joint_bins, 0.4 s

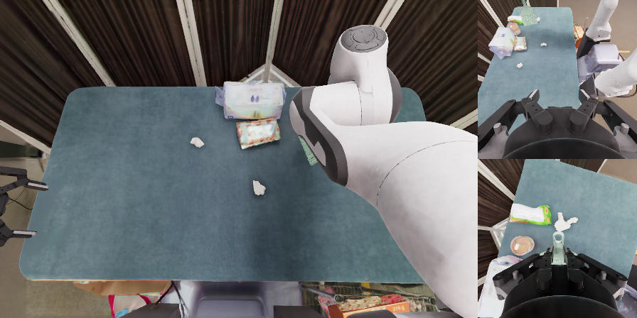R joints 33 14 -37 -117 -7 133 30, 599 -312 215, 6 -24 -97, -96 -29 1, 20. L joints 0 -28 36 -140 -14 99 78, 325 378 319, 1 -56 -83, -100 -3 0, 85. Camera 234 -36 850, 37 0 -93, 2 -100 0

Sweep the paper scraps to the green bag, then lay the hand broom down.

137 133 134 135 130 118 163 0 128 128 128 128 128 128 128 255
